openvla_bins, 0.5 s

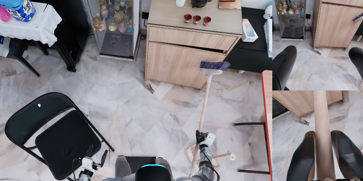R 383 262 1182, 5 -51 86, 90 39 18, 18. L -197 311 1017, 33 -76 56, 94 20 -29, 69. Camera 1869, -1 -37 -93

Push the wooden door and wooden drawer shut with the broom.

128 128 129 127 128 127 0 128 128 128 128 128 128 254
